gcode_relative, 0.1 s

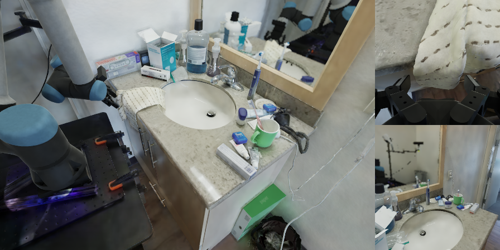R 262 338 -36, 54 -9 -84, -16 -99 0, 85. Camera 167 -513 561, 37 62 -70, 86 -50 1

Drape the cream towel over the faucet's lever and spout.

G91 G1 X0.5 Y0.0 Z-0.9
